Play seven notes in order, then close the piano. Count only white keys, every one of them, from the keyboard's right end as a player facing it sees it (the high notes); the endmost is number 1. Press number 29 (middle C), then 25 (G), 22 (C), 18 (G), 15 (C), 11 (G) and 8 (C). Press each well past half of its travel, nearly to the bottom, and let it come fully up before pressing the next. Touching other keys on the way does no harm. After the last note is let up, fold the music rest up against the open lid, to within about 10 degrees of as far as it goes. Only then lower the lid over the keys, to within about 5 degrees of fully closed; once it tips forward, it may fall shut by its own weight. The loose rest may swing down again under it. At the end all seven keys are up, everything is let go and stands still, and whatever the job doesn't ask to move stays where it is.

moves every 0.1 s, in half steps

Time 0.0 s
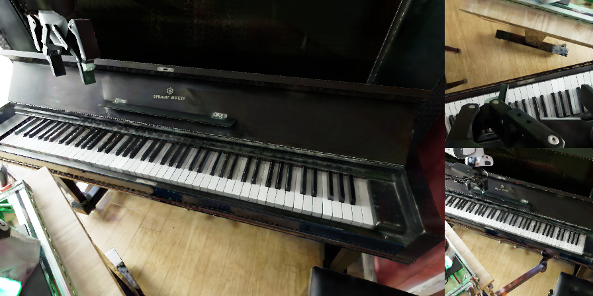C546 R426561349491596475414505550088e359472274

R500524506502498500460
R499546512504496498460
R498588522508492499460
R494622530512488499460
R490650535514486499460
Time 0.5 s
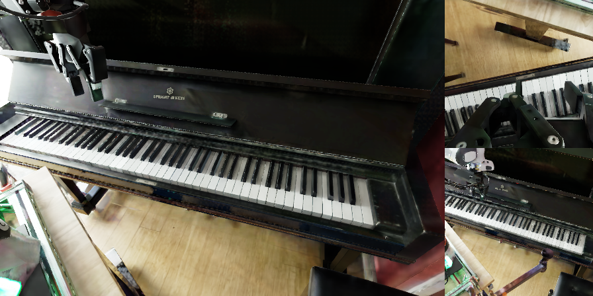C546 R427573352494597478412505548051e362471276

R487666537516484499460
R485672539516484499460
R485674541518484499463
R485674543518484501473
R485674543516484501483
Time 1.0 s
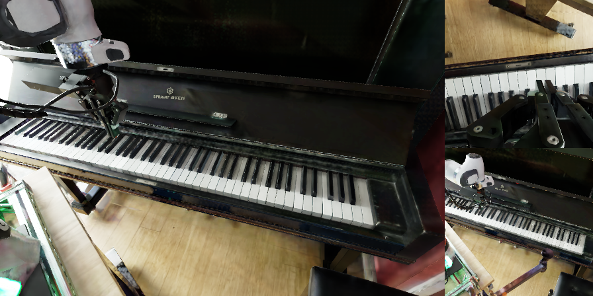C546 R427601358499599488409504540008e371468286

R487666541514484501493
R489662541514484501500
R492642536512486501500
R494628532510486501500
R496600526506488500500
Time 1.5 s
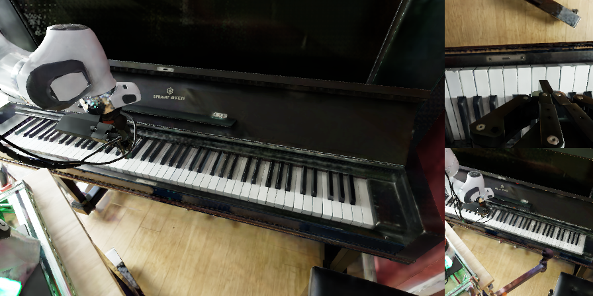C546 R424631365500600498405501533000e390471312

R500576522506490500500
R507550520504494500500
R511534517
R511518513
R511508509
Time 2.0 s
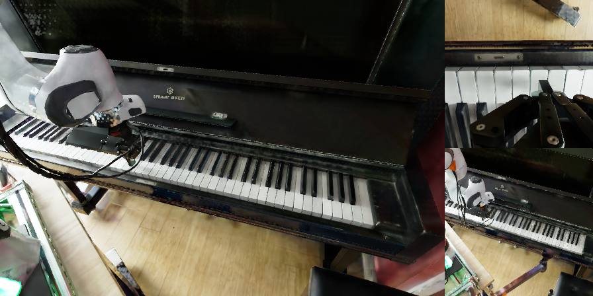C546 R424640367499600499405499530000e398476322

R508502507
R508500507
R506500504
R506500504
R504500504
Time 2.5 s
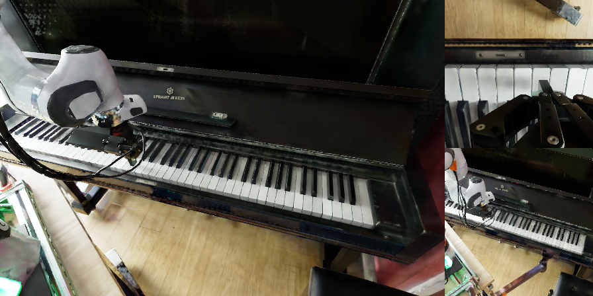C546 R424640367499600500404499529000e399476322

hold
hold
hold
hold
hold
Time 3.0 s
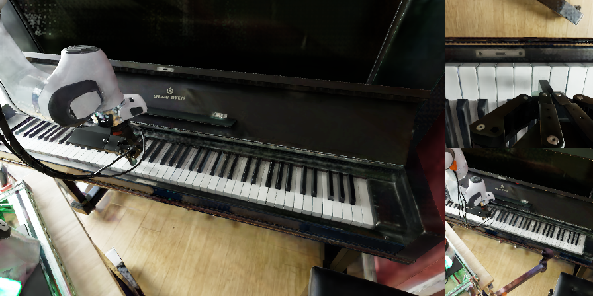C546 R424640368500600500404500529000e399476322

hold
hold
R500514502
R500530504
R500532504
R500528502
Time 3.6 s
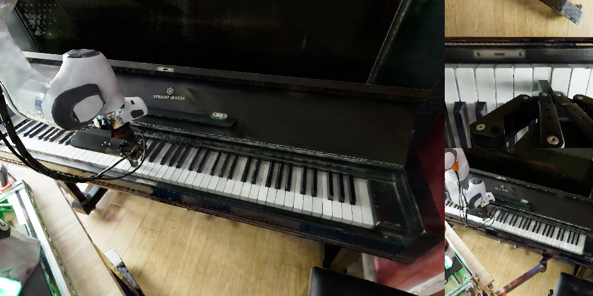C546 R424643368500600500404500529000e400478325

R500520502
R502514502
R500510502
R498508502
R498474502
